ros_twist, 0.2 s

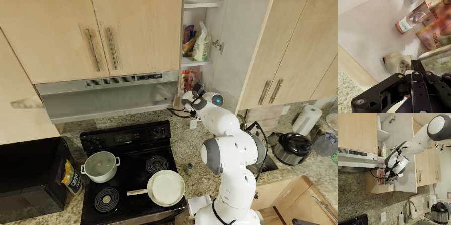R 743 -116 708, 83 0 -56, 43 -64 64, 0. Camera -218 289 1463, 74 -16 -65, -21 -98 0

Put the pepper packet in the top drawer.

twist: {linear: {x: 0.043, y: -0.019, z: -0.059}, angular: {x: 0.01, y: -0.02, z: -0.03}}
gripper: {position: 0.000}
